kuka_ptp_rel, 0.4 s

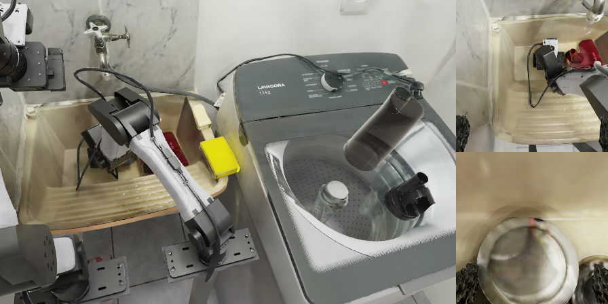R joints 29 158 81 26 19 23, 485 57 13, 67 -1 -74, -1 -100 0, 84. L joints 3 67 94 -81 5 5, 249 144 530, 58 -5 -81, -8 -100 0, 94. Camera -249 1 921, 57 -29 -77, -29 -95 14

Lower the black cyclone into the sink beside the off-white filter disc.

R: PTP_REL {A1 2.18, A2 -14.20, A3 -11.00, A4 -2.19, A5 1.17, A6 2.40}
R: GRIP(84.6)
L: GRIP(94.0)
